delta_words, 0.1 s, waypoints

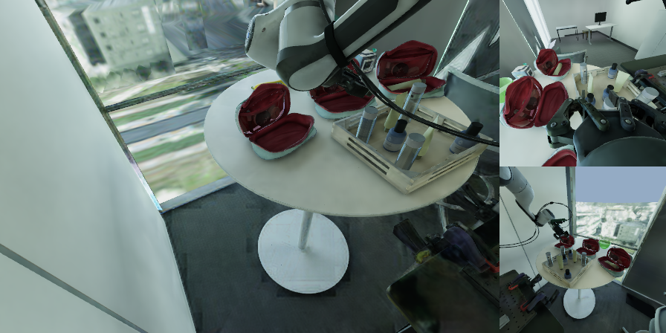R 281 316 604, 86 47 21, 20 7 -98, 60. Camera 500, -5 70 71, 100 8 0

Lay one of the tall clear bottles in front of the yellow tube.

R left 22 down 19 near 20 tipaway 2 cw 1 tipright 1 close 1
